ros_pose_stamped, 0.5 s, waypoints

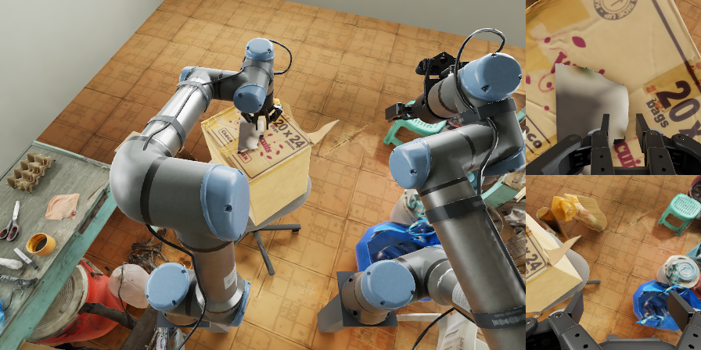R 368 -339 542, 47 1 -88, -1 -100 -1, 87. L 529 38 325, 0 1 -100, 5 -100 -1, 30. Camera -162 19 1173, 50 2 -86, 0 -100 -2
right_pose: {position: {x: 0.3681, y: -0.3388, z: 0.5419}, orientation: {x: -0.970, y: 0.006, z: -0.243, w: 0.005}}
right_gripper: {position: 0.0872}
left_pose: {position: {x: 0.5290, y: 0.0382, z: 0.3251}, orientation: {x: -1.000, y: -0.027, z: -0.002, w: 0.003}}
left_gripper: {position: 0.0300}

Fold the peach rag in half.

left_pose: {position: {x: 0.5011, y: 0.1082, z: 0.4475}, orientation: {x: -1.000, y: -0.027, z: -0.002, w: 0.002}}
left_gripper: {position: 0.0299}
